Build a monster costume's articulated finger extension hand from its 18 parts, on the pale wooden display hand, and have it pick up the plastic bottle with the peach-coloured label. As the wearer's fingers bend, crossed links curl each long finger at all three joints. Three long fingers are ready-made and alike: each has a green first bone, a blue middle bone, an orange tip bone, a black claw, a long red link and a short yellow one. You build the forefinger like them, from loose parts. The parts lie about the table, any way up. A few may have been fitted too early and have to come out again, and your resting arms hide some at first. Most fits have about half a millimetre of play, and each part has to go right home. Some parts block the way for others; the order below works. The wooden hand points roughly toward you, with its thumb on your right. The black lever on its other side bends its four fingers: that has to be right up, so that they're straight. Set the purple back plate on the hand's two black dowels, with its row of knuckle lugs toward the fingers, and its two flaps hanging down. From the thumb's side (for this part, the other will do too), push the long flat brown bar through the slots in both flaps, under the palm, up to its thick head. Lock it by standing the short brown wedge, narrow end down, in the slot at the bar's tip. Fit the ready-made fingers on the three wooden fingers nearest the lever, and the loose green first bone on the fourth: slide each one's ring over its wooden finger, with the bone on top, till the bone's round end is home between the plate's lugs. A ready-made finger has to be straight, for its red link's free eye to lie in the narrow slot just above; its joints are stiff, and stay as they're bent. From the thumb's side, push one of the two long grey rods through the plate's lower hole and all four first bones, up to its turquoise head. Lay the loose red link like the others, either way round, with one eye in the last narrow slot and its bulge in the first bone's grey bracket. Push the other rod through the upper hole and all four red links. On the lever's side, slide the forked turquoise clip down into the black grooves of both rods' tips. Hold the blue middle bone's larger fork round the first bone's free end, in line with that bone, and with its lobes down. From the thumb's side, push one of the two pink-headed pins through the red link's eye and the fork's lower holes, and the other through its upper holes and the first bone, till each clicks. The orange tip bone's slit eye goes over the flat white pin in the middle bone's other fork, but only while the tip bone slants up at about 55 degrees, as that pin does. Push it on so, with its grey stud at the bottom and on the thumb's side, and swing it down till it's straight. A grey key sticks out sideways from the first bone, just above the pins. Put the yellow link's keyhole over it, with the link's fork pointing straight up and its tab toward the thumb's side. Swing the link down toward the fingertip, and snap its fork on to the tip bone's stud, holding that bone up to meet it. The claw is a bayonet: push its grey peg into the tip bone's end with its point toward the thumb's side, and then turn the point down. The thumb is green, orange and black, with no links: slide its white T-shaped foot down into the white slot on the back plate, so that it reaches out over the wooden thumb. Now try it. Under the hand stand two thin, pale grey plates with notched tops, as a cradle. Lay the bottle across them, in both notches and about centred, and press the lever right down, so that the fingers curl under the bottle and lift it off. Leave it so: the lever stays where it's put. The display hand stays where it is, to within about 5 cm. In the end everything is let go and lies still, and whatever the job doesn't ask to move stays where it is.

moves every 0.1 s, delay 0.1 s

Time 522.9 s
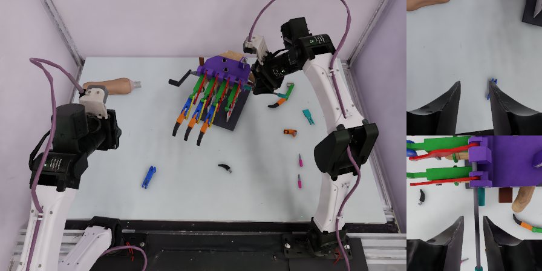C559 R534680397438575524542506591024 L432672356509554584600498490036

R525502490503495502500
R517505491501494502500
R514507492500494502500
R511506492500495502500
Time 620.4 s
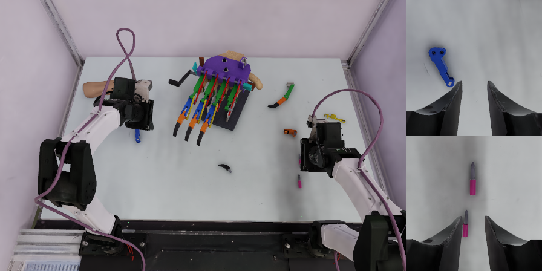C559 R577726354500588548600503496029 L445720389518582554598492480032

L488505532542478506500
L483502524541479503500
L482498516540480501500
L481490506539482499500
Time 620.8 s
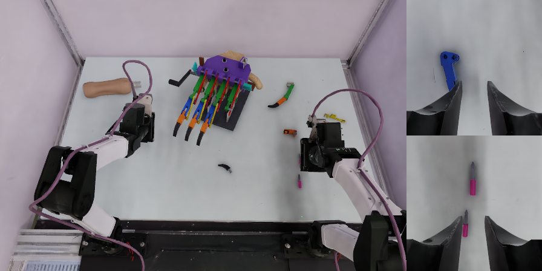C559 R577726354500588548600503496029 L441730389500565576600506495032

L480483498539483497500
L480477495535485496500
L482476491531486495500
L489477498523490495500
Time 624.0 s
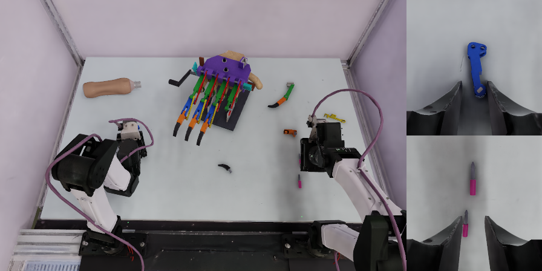C559 R577726354500588548600503496029 L430736386482531594598502518032

L497493517506501500500
L497494516504500501500
L497496517503500501500
L497496516503500501500
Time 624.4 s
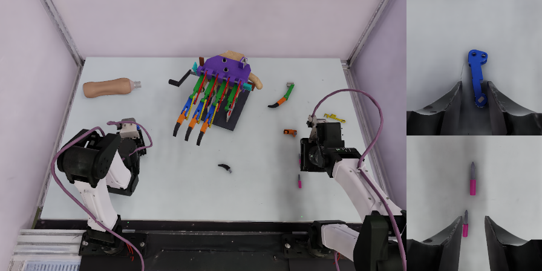C559 R577726354500588548600503496029 L430736389483527595598501517032

L497499513
L497502510
L497502509
L497501507
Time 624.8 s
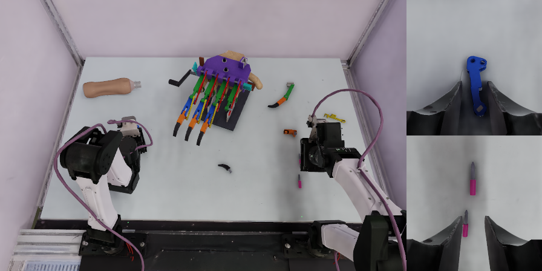C559 R577726354500588548600503496029 L430736391483525595598500517032

L496501505
L497502504
L497502504
L497502504
L497502504
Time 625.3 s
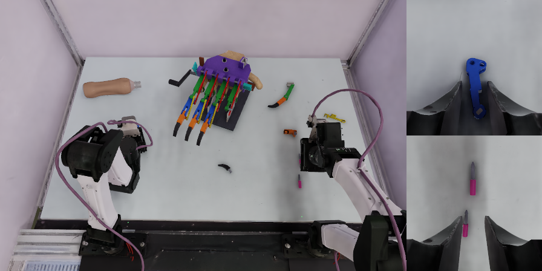C559 R577726354500588548600503496029 L430736392483524596599500517032

L497502503
L498502501
L499502500
L500502499
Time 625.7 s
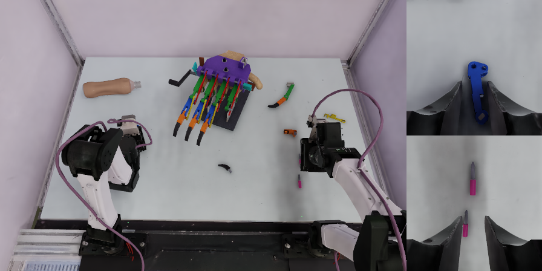C559 R577726354500588548600503496029 L429736393483524596599500517032

L500502499
L500502499
L500502499
L500502499
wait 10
L500501499499500500468
L500501499499500500468
L500502498499500500480
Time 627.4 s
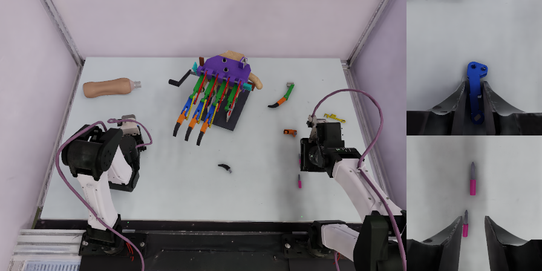C559 R577726354500588548600503496029 L429736393483524596599500517017

L500501498500500500487
L500501498500500500487
L500501498500500500487
L500501498
L500501498
L500501498
L500501498
L499501498
hold
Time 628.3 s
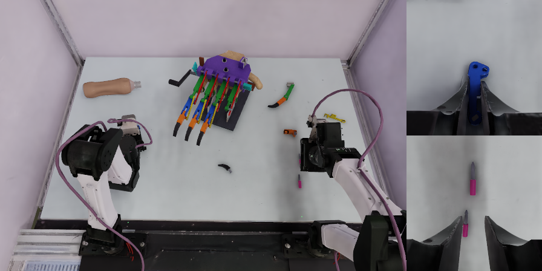C559 R577726354500588548600503496029 L429736393483524596599500517014

hold
hold
hold
L500490500
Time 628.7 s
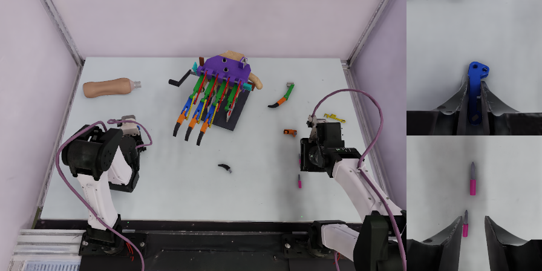C559 R577726354500588548600503496029 L429736393483524596599500517014

L500478500
L500470500
L500463501
L501465505504500499490
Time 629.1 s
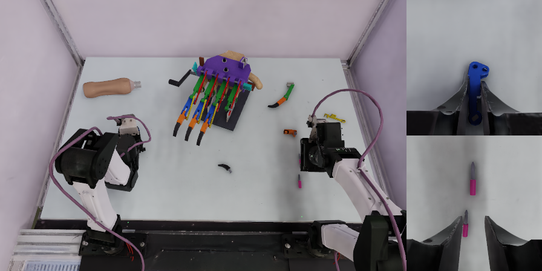C559 R577726354500588548600503496029 L429734391483528595599502517014

L501473507505500499490
L502479508505500499490
L502479510507500499490
L502474512509500498490
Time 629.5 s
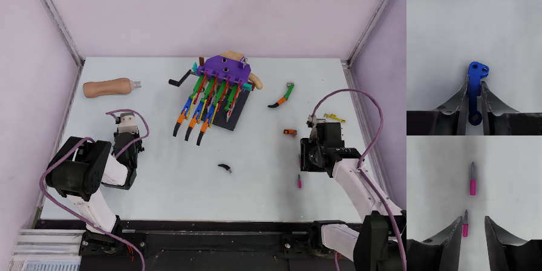C559 R577726354500588548600503496029 L428733389483533593599504517014

L502471514511500498490
L503471514511500498490
L502473513510500498490
L502479511508500499490
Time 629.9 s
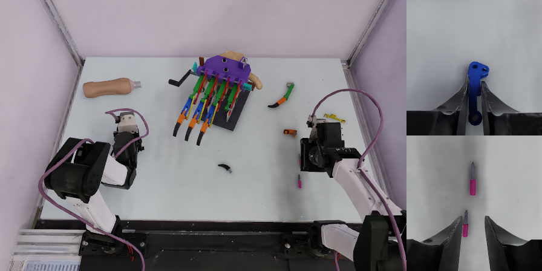C559 R577726354500588548600503496029 L429731390483530594599503517014

L501487507506500499490
L501495503
hold
L500503499
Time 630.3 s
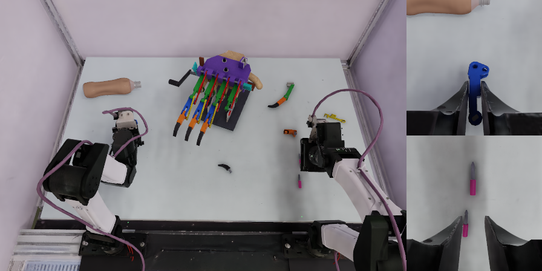C559 R577726354500588548600503496029 L429725393483524596599500517014

L500505498
L500506498
L500506498
L499506498
L499506498
L500505498
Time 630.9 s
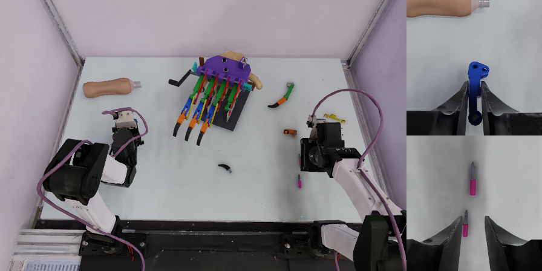C559 R577726354500588548600503496029 L429725393484523596599500517014

L500504498
L500503499
L500502499
L500502499
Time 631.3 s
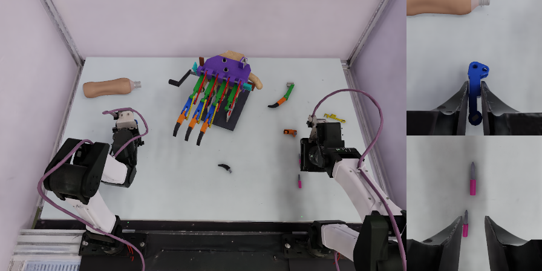C559 R577726354500588548600503496029 L429726393483524596599500517014

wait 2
R500509506
R500516511499501500500
R500517512
R499520512
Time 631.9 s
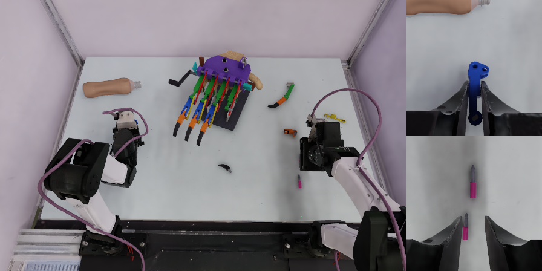C559 R577728356500588547600503496029 L429726393483524596599500517014

R499517511
R499516511
R500513508
R500511507
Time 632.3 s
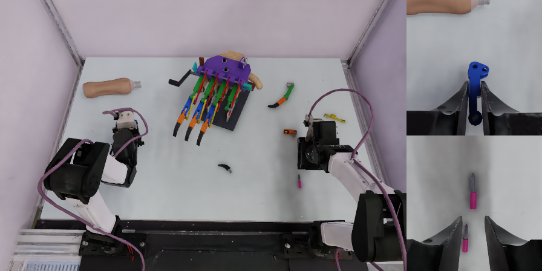C559 R577732358500588547600503495029 L429726393483524596599500517014

R500511506
R500512505
R500513503
R500513503
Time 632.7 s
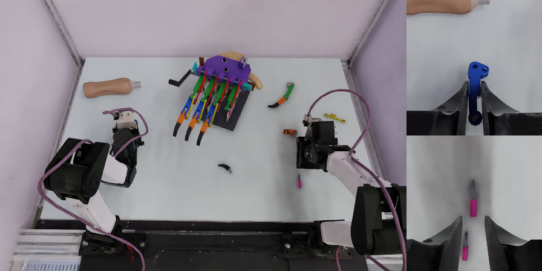C559 R577734360500588547600503495029 L429726393483524596599500517014

R500513502
R500511501
R500508500
R500505500
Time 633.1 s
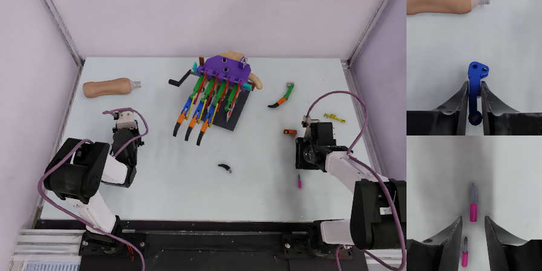C559 R577736361500588547600503495029 L429726393483524596599500517014

R500505500
R500505499
R500505499
R500505498
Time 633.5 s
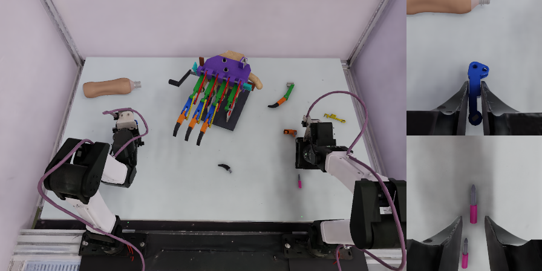C559 R577737361500588548600503495029 L429726393483524596599500517014

R500504499
R500502499
hold
hold
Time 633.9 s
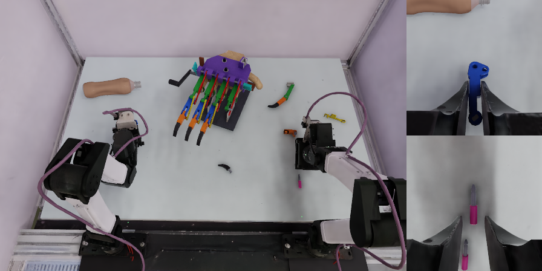C559 R577738361500588548600503495029 L429726393483524596599500517014

hold
R500501499499501499471
R500501499499501499471
R500501499499501499482
